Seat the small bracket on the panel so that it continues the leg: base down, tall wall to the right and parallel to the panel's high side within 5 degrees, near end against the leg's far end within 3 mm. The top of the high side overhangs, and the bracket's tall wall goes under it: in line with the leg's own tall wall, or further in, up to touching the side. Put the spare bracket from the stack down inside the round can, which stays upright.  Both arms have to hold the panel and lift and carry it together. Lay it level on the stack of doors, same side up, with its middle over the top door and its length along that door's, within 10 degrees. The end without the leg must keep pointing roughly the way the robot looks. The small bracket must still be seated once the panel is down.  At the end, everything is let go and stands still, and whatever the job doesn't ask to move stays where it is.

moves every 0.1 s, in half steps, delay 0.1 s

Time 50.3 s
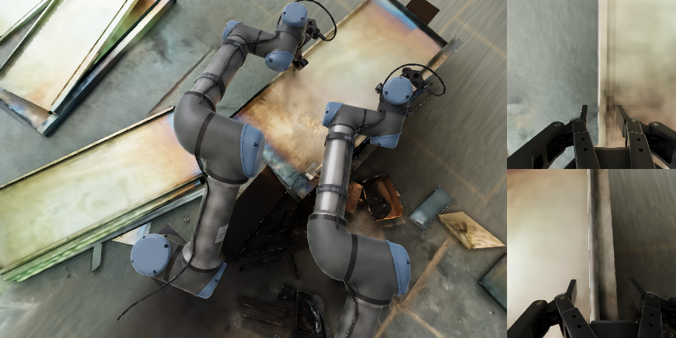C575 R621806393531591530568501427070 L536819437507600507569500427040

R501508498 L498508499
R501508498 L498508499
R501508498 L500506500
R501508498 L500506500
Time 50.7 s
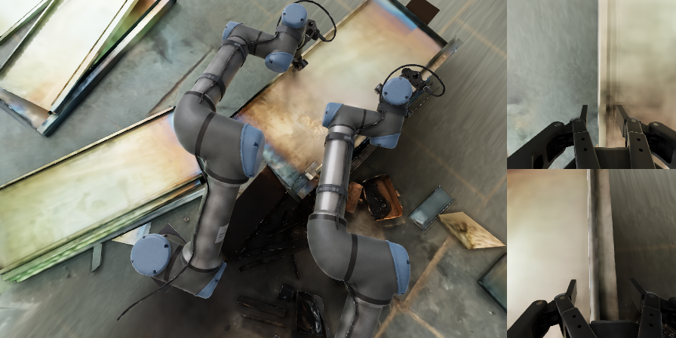C575 R621807393531591530568501427070 L536820437507600507569500427040

R501510498 L500508500
R501508498 L500506500
R501506498 L500504500
hold
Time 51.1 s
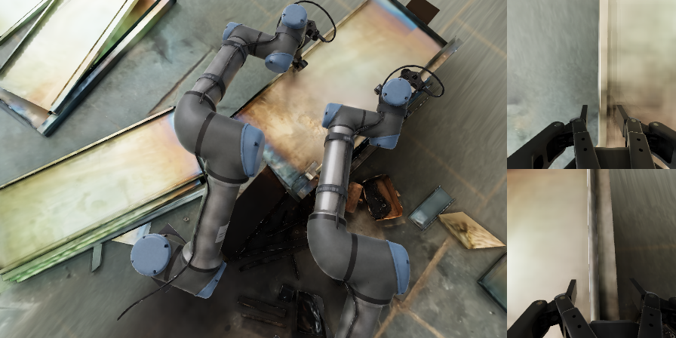C575 R621807393531591530568501427070 L536820437506600507569500427040

hold
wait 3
R500500500500500500460 L498500499500500500460
R500500500500500500460 L498500499500500500460
R500500500500500500460 L498500499500500500461
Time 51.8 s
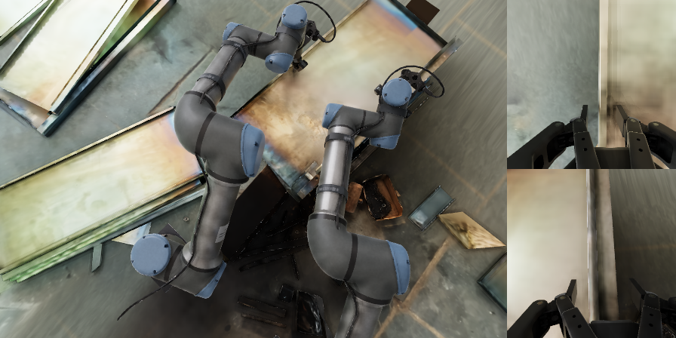C575 R621808392530591529568501427055 L536821437506600506569500427024

R500500500500500500460 L500498503500500500476
R500500500500500500460 L500498500500500500490
R500498497500500500462 L500498500500500500490
R500496497500500500462 L500498500500500500490
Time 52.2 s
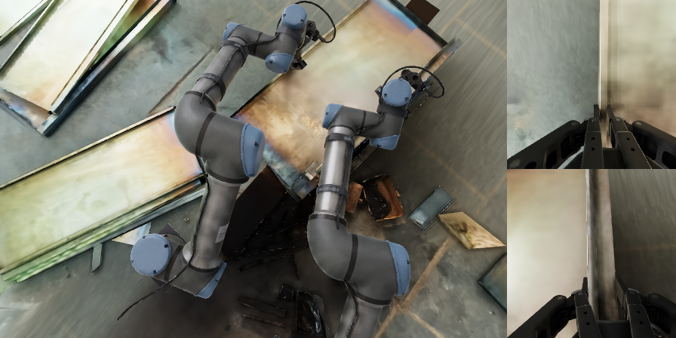C575 R622808392531591529568501427038 L536821437506600506569500427011

R500498497500500500462
hold
hold
hold
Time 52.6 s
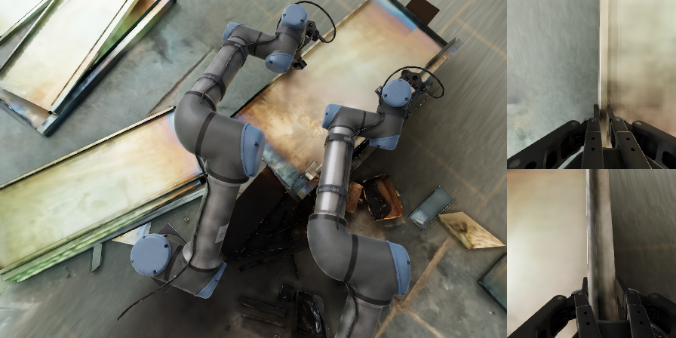C575 R621808392531591529568501427038 L536821437506600506569500427011

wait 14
R500494500 L502498501
R500492500 L502496501
R500490500 L502494501
R500486503 L500494500
R500482503 L500490500
R500478503 L500488500
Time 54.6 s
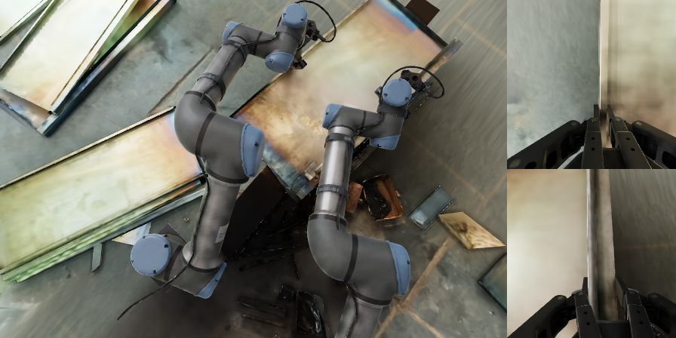C575 R621808391530591528568500427038 L536820437506600506569500427011

R500472503 L502482501
R502466504 L502478501
R501454506 L502470501
R501446506 L502464501
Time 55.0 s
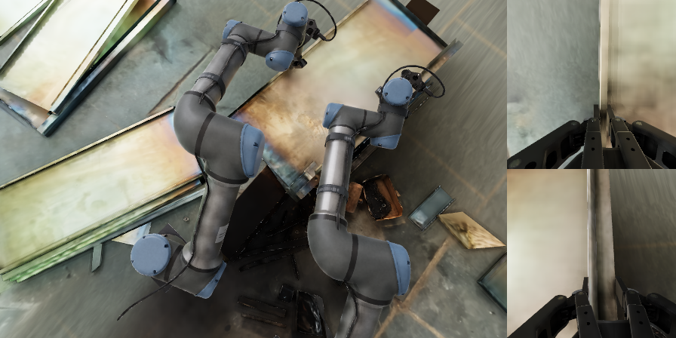C575 R621807391530591528568500427038 L536817437506600506569500427011

R501442506 L502462501
R501442506 L502462501
R501448506 L502468501
R501460506 L502480501
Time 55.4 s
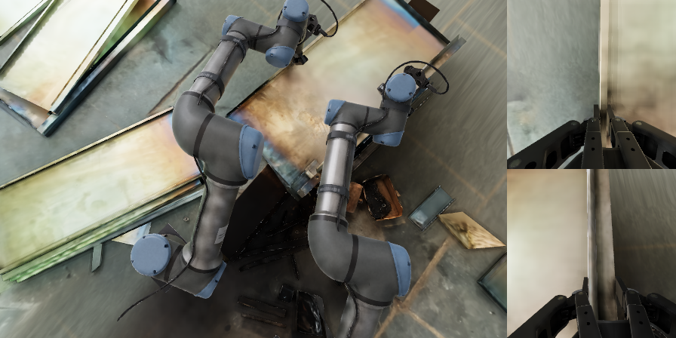C575 R621801391530591528568500427037 L536811437506600506569500427011

R501470506 L502490501
R501476506 L502496501
R499476504 L502496501
R499476504 L502496501
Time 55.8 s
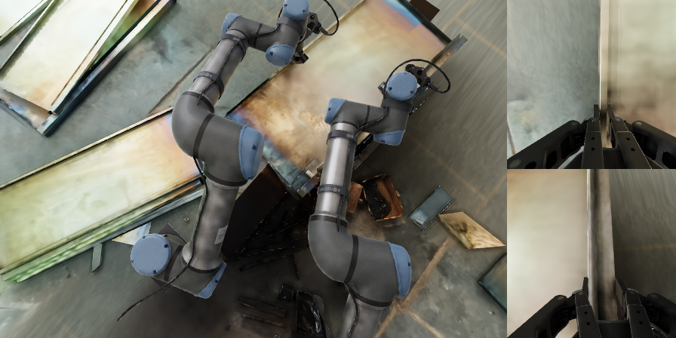C575 R621800391530591528568500427038 L536811437506600506569500427011

R500480503
R500488503
R500492503
R500494503
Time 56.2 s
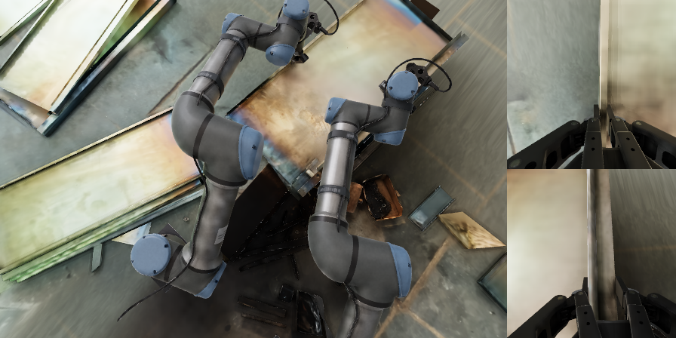C575 R621798392530591529568500427038 L536810437506600506569500427011

R502494501
R500498500
hold
R493498489501502498490 L497500498500504500490
R485500481500504500490 L492500494
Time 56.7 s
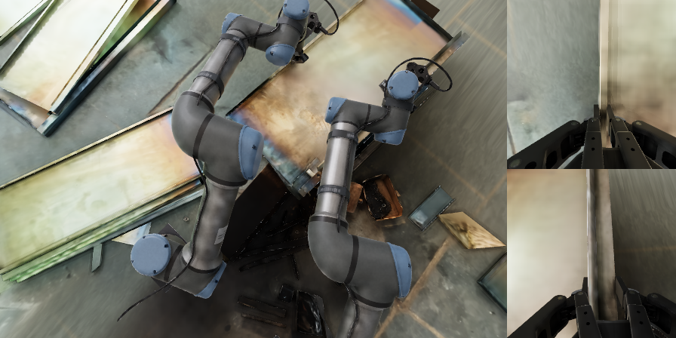C575 R621797392531590530568501427038 L536810437506600506568500427011

R478502473498506499490 L489500491500508500490
R478504476500506500490 L488500493501506498490
R480504474500506500490 L491502493501508498490
R480502474500506500490 L491500493500506500490
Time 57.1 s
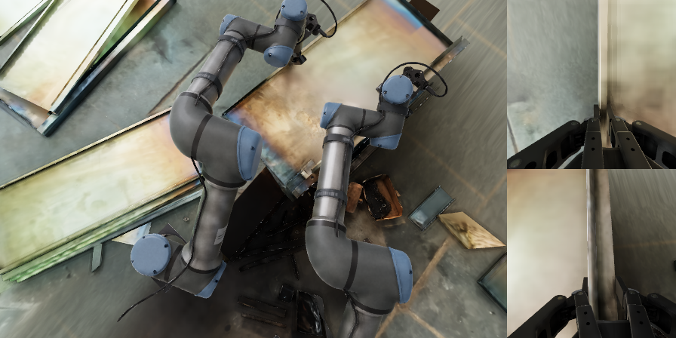C575 R618797387532590528565501424038 L534810436507600507565500424011

R478502473499506502490 L491502493500506500490
R482502478 L492502494
R482504478500504500490 L492502494500504500490
R482502478500506500490 L492500494500506500490
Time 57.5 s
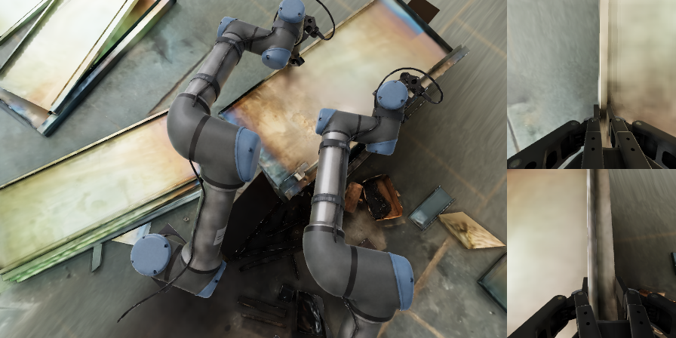C575 R615797383533590527563501422038 L533810435507600506563501422011

R478502473498508499490 L489500491500508500490
R478504476500506500490 L489500491500508500490
R478504473500506500490 L491502493498506499490
R478504473 L491502493500506500490
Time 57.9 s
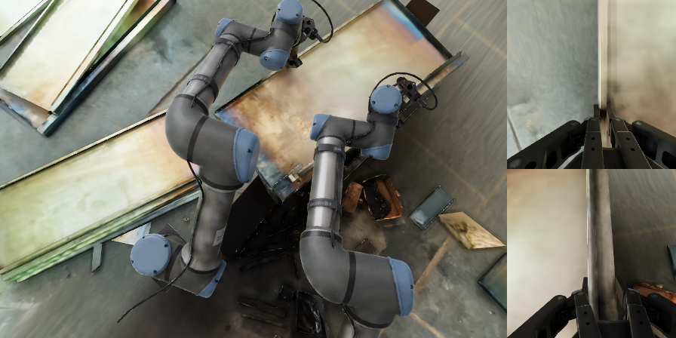C575 R611797378534590526559501419038 L531810433507600506559500419011

R478502473497506500490 L491502493500506500490
R483502479 L492500494
R483504479500506500490 L492500494500506500490
R482506478500506500490 L493502492
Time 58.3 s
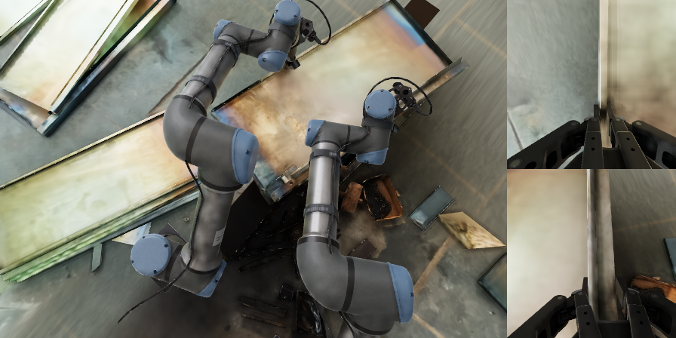C575 R608797374535590525557501418038 L530810432507600506556501417011

R477504474500508500490 L491502493500506500490
R477502474500506500490 L491502493500506500490
R478504473500506500490 L492500491500508500490
R480504474500506500490 L492500491498508499490
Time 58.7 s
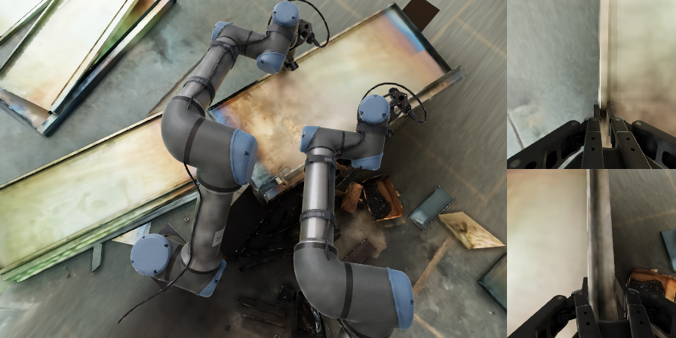C575 R604797369536590524553501415038 L529810430507600506553501415011

R480504474497506500490 L492500491498506499490
R482504478 L492502494
R482504478497504500490 L493502492500504500490
R480506477500506500490 L493502492500506500490
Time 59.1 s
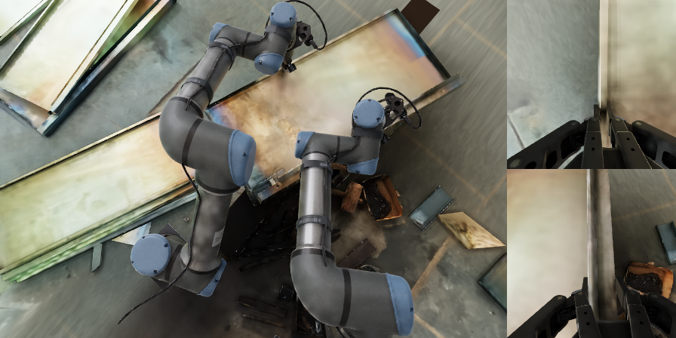C575 R601796365536591522550501414038 L528810429508600505550500414011

R478506473500508500490 L492500491500508500490
R477504474500506500490 L492500491500506500490
R477504474498506499490 L492502491500506500490
R477504474498506499490 L492502491500506500490
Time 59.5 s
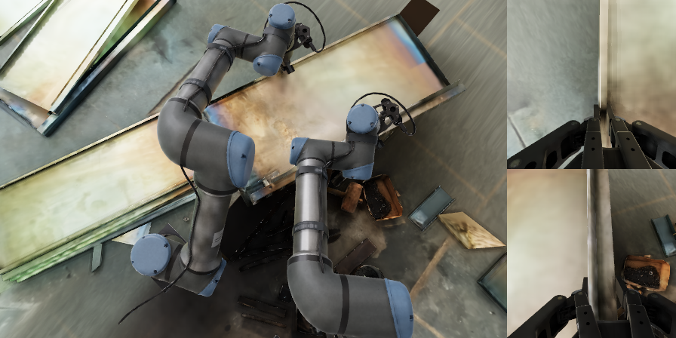C575 R597797361537590521546501411038 L527810427508600504547500412011

R477506474500506500490 L492502491500508500490
R483504479 L493500492
R483504479499504502490 L493502492500506500490
R482504478497506500490 L493502492
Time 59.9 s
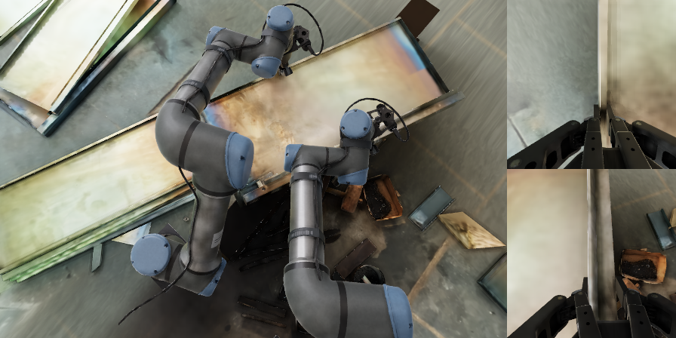C575 R593796357538590520544501410038 L525810426508600504543500410011

R476506472497508500490 L493502489500506500490
R478506473498506499490 L493502489500506500490
R477506474500506500490 L493500489500508500490
R477506474500506500490 L493502489500506500490
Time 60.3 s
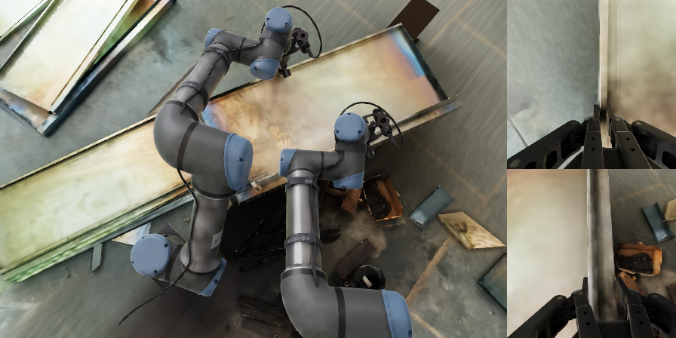C575 R589797352539590518540501408038 L524810424508600504539501408011

R477504474500506500490 L492500491500506500490
R483504479 L493502492
R482504481498504499490 L495502494500506500490
R482506478498506499490 L495504491500506500490
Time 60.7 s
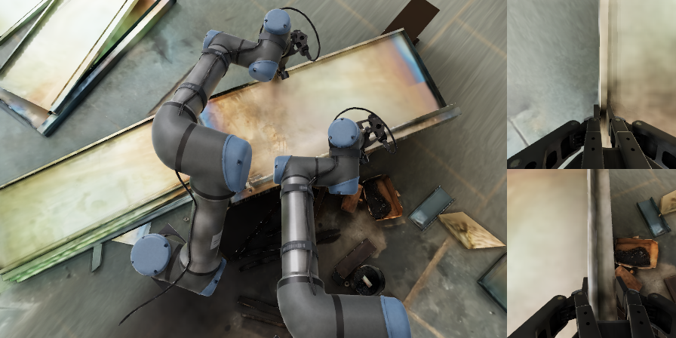C575 R586797349539590517537502407039 L523810423508600504537501407011

R477506474497508500490 L495504491500508500490
R477508474497508500490 L494502488498506499490
R477506474499508502490 L495502491498506499490
R475508473500506500490 L494502488498506499490
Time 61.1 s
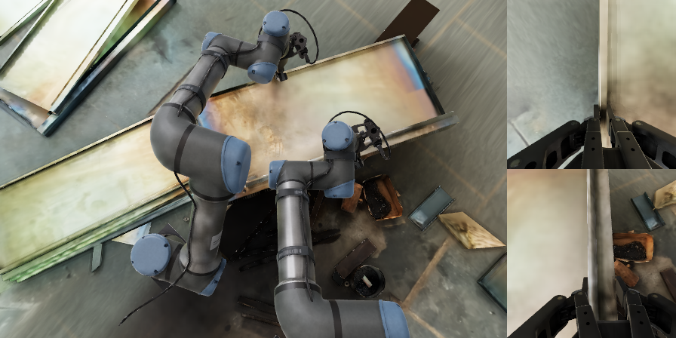C575 R582797345540591515532501405039 L522810421509600503533500405011

R476506472498506499490 L496504489500508500490
R483506482 L495504494
R487512485498504499490 L496508495
R488520486 L495514494500504500490
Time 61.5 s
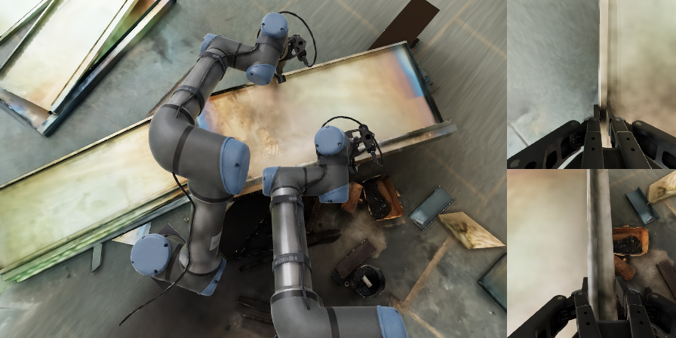C575 R579797341541590514529501404039 L522810420509600503529501404011

R486524482499504502490 L495518491
R487520485 L495516494
R488518486 L495514494500502500490
R488516486498502499490 L495514494
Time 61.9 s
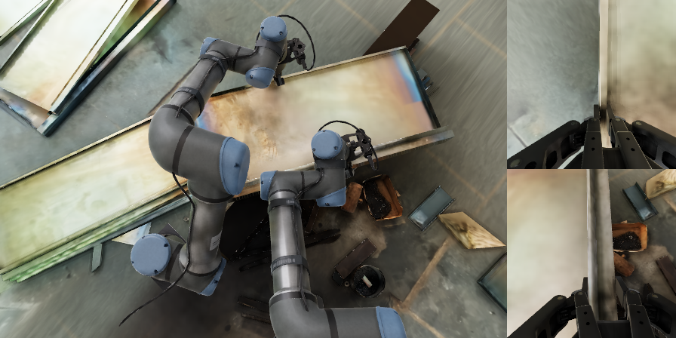C575 R576800339540591513527502404039 L521813419509600503527501404011

R490516487 L496514495500504500490
R491516488 L496512495
R493514489498502499490 L498510496
R495514491 L496512495
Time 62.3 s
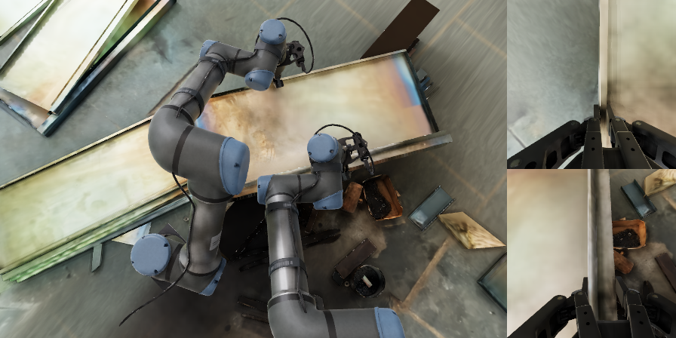C575 R575802337541590512526501403039 L521815418509600503526501403011

R493512492 L497508498500502500490
R495514491 L496510495
R495512494497502500490 L497508498
R499512494 L498508496
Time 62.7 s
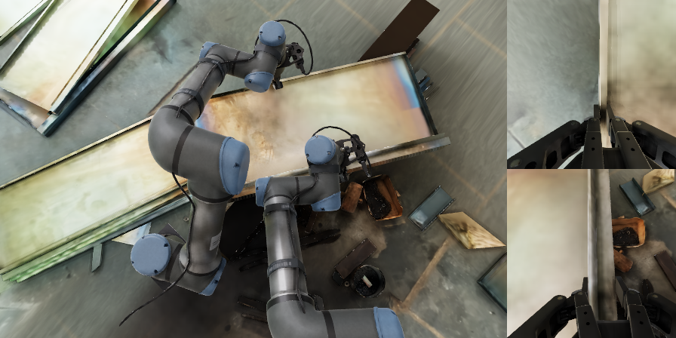C575 R573803336541590512525501403038 L521816417509600503525501403011

R500512497 L498508499
R500514497 L498510499
R500516497 L498510499
R500516497 L498510499
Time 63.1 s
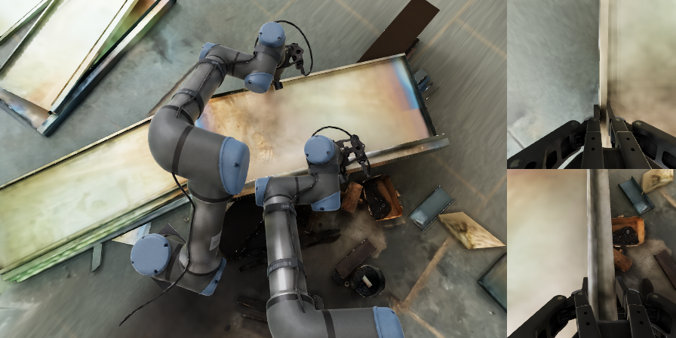C575 R573803336541590512524501403039 L521816417509600504525501403011

R500518497 L498512499
R500518497 L498512499
R501516496 L500512497
R501516496 L500512497
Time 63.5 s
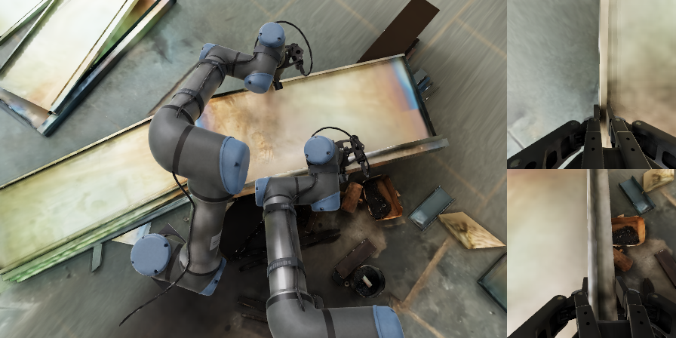C575 R573804336541590512524501403038 L520817417509600504525501403011

R501516496 L500514497
R501518496 L500514497
R501518496 L500512497
R501516496 L500512497
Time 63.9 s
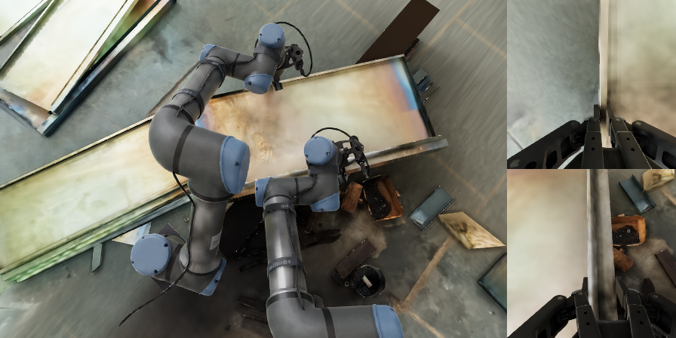C575 R573805336541590512524501403038 L520818417509600504525501403011

R500514497 L500512497
R500512497 L500510497
R500512497 L500508497
R500512497 L498508499
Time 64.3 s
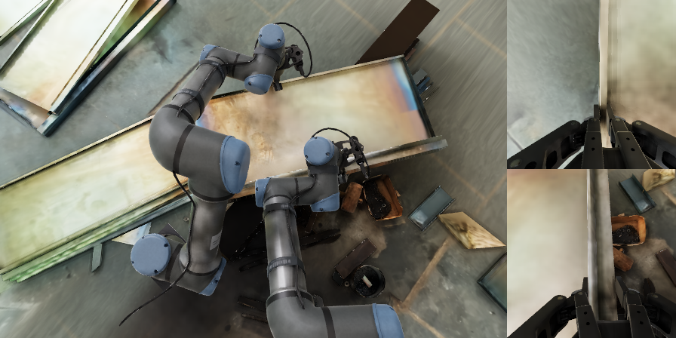C575 R573806336541590512524501403038 L520819417509600504525501403011

R500510497 L498508499
R500508497 L500506497
R500504497
R500504497
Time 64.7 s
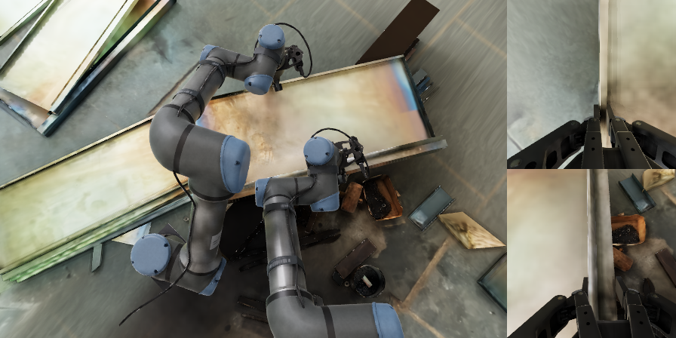C575 R573807336541591511524501403038 L520819417509600503525501403011

hold
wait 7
R501504498500500500533 L500500500498500499530
R501504498500500500533 L500500500498500499530
R501504498500500500533 L500500500500500500530
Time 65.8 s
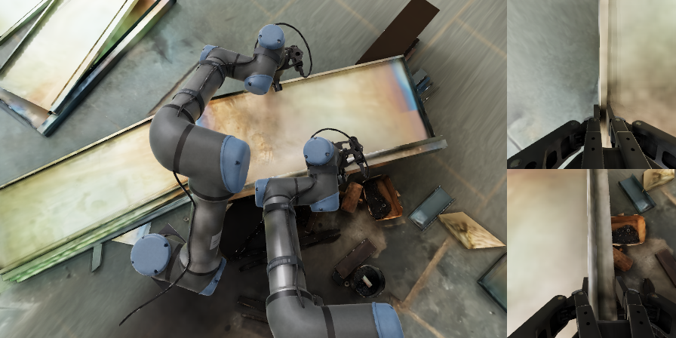C575 R573807336541590512525501403044 L521819417510599503525500403021

R500504497499500502526 L499502502500500503519
R500504497499500502514 L499502502499500502506
R500502497
hold
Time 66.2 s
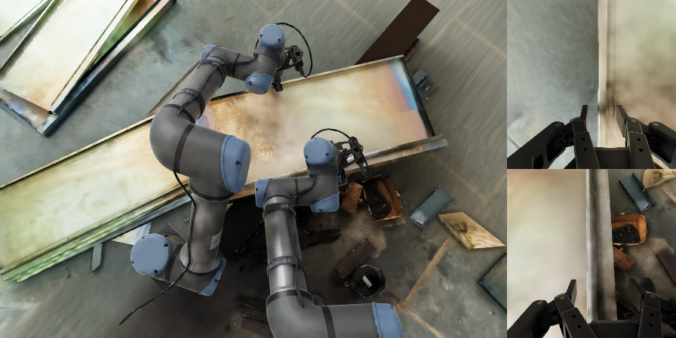C575 R573807336541591511525501403071 L521819417509600502525500403040

hold
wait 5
R500488500 L498492499
R500476500 L498484499
R500466500 L500476500
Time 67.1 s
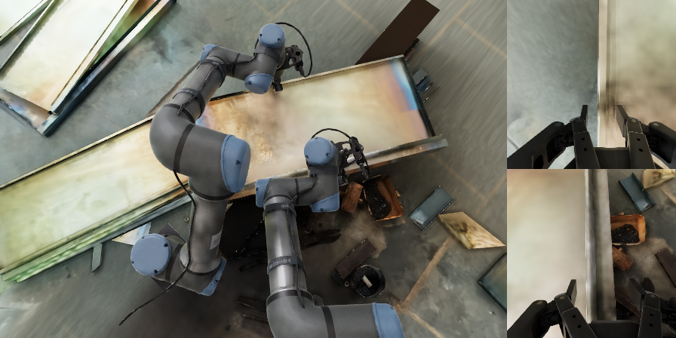C575 R573806336541591511525501403071 L520819417509600502525499403040

R500464500 L502472501
R500466500 L502472501
R500464500 L500472500503500500500
R500474500 L500478500
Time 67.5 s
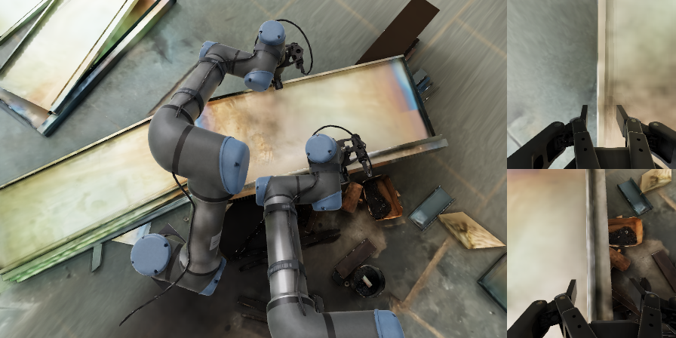C575 R573800335541591511525501403071 L520815417509600502525500403040

R500474500 L500478500
R500472500 L501478498
R500464500 L503472500
R500464500 L502472501
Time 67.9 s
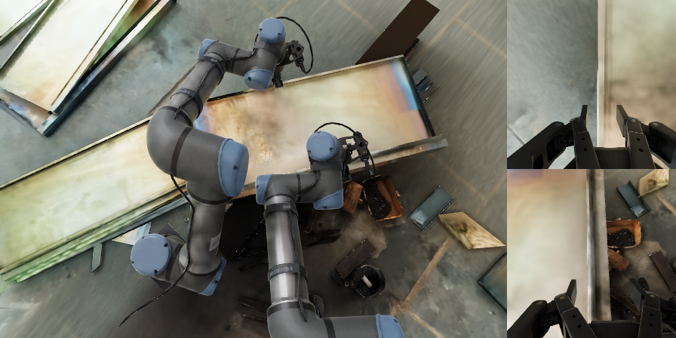C575 R573795335541591511525501403071 L520812417509600503525500403040

R500464500 L502472501
R500464500 L501472498
R500474500 L501478498
R500486500 L501486498
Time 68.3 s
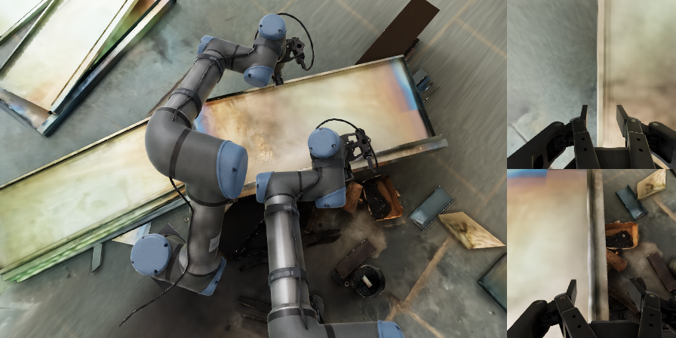C575 R573789335541591511525501403071 L520808417509600503525500403040

L502494501
L502494501
L502496501
hold
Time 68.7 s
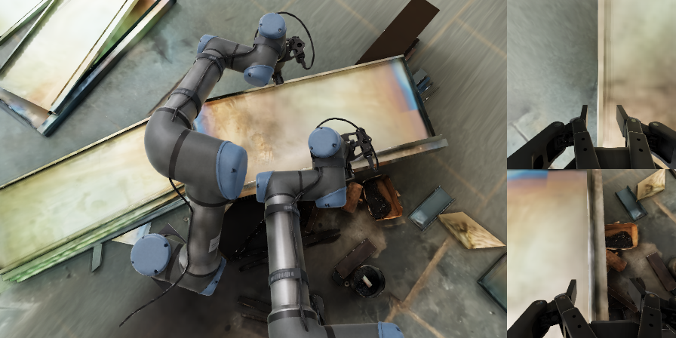C575 R573788335541591511525501403071 L520807417509600503525501403040

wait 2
R503500502
R507502511495500504500
R517504521490500510500
R528510532485500516500
R540512536484500523500
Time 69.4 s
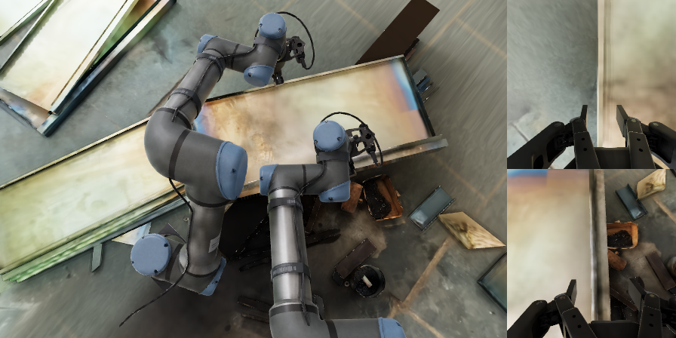C575 R576788339536593507525498403071 L520807417509600503525501403040

R549512541482498527500
R559512538483498532500
R566512536483500535500
R572512528485502539500
